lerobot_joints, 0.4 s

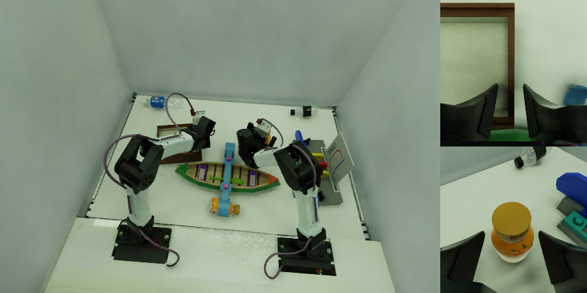R joints 35 123 66 29 65 27, 474 -157 68, 82 -54 -20, -55 -83 -1, 87. L joints -30 106 68 -14 -28 -31, 416 143 67, 69 14 -71, 19 -98 0, 40. Camera -195 21 944, 56 2 -83, 7 -100 2
{"right_j1.pos": 34.7, "right_j2.pos": 123.0, "right_j3.pos": 66.0, "right_j4.pos": 28.7, "right_j5.pos": 65.4, "right_j6.pos": 26.9, "right_grip.pos": 99, "left_j1.pos": -29.5, "left_j2.pos": 106.0, "left_j3.pos": 67.6, "left_j4.pos": -14.4, "left_j5.pos": -27.7, "left_j6.pos": -30.9, "left_grip.pos": 46}

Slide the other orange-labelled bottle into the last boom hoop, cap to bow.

{"right_j1.pos": 34.8, "right_j2.pos": 123.2, "right_j3.pos": 65.9, "right_j4.pos": 28.5, "right_j5.pos": 65.4, "right_j6.pos": 26.9, "right_grip.pos": 100, "left_j1.pos": -29.5, "left_j2.pos": 106.1, "left_j3.pos": 67.8, "left_j4.pos": -14.6, "left_j5.pos": -27.4, "left_j6.pos": -30.6, "left_grip.pos": 46}
